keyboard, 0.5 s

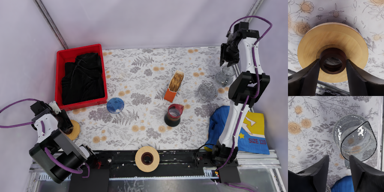R 439 750 606, 9 94 34, 99 -4 -16, 37. L -427 843 265, -16 94 29, 85 -1 53, 45. Camera 892, -2 88 48, 100 2 0

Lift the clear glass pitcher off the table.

R> d1 f29 e2 x1 L> d1 f13 s1 x45
